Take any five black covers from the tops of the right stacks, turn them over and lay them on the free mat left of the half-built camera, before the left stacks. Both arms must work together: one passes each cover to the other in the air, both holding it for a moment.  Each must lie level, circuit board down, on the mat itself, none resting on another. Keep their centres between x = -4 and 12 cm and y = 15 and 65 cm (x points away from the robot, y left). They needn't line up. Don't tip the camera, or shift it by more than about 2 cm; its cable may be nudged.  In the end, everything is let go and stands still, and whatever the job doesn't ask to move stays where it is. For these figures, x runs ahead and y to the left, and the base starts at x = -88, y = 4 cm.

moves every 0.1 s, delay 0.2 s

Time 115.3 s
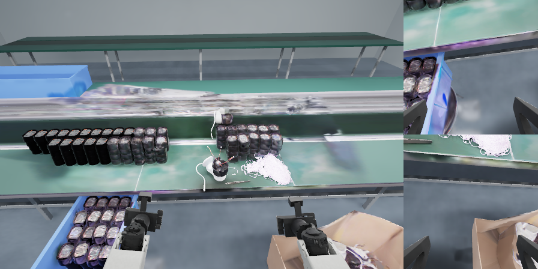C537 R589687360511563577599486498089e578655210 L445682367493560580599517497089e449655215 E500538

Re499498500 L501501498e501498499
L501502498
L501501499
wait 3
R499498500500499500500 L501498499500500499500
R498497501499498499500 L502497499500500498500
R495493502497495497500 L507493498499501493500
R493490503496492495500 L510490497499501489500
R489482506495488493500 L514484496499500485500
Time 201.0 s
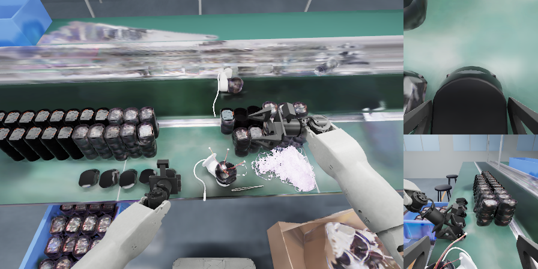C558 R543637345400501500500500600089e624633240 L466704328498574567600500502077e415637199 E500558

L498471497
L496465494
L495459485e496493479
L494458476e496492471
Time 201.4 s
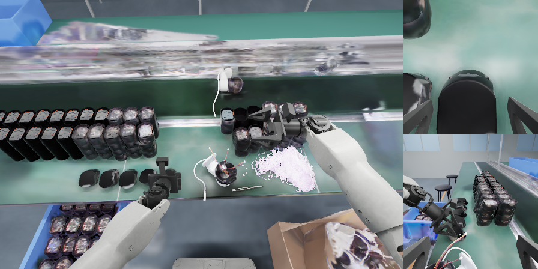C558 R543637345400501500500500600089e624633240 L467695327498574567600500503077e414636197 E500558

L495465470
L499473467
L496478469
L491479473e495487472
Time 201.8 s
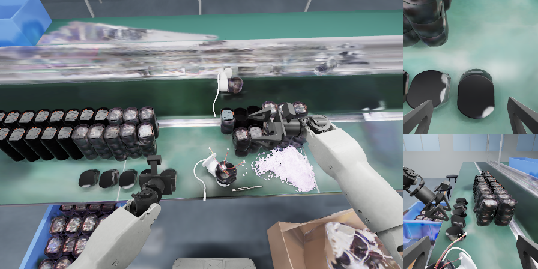C558 R543637345400501500500500600089e624633240 L465679319498573568600500503077e411633188 E500558

L493485477e499490475
L497489480
L501495487
L500497494
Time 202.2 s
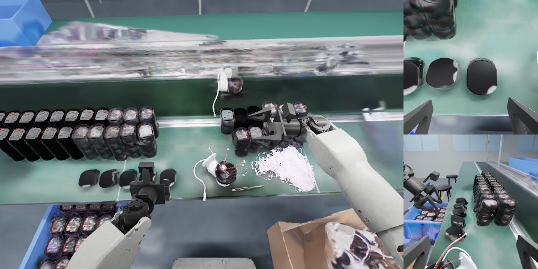C558 R543637345400501500500500600089e624633240 L461672310497573568600501503077e408628179 E500558

L499498500
L499498501e504501499
L499498501e504501499
L499498501
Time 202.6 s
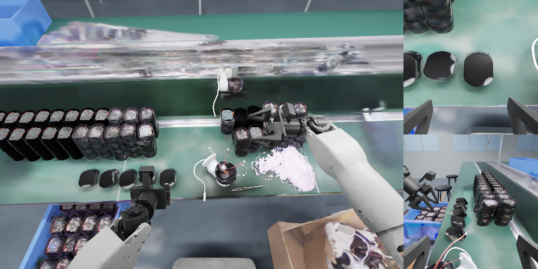C558 R543637345400501500500500600089e624633240 L462672307498574567600500502077e408627177 E500558

hold
hold
hold
hold
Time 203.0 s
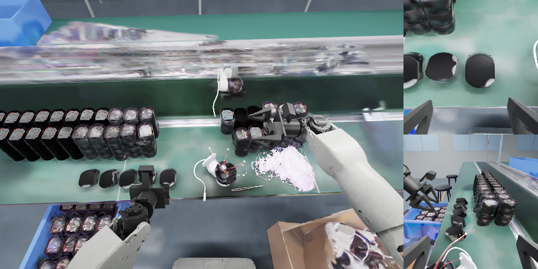C558 R543637345400501500500500600089e624633240 L461672307498574567600500503077e409628176 E500558

hold
hold
hold
hold
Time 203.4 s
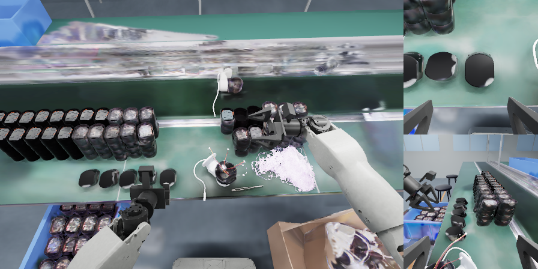C558 R543637345400501500500500600089e624633240 L462672307498574567600500502077e409628176 E500558

hold
hold
hold
hold
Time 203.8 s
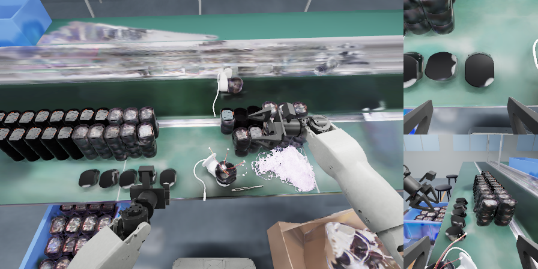C558 R543637345400501500500500600089e624633240 L462672307498574567600500502077e409628176 E500558

hold
hold
hold
hold
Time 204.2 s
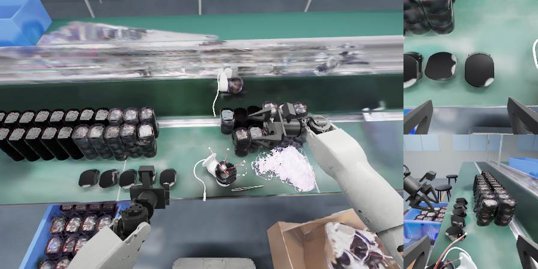C558 R543637345400501500500500600089e624633240 L462672307498574567600500502077e409628176 E500558

done
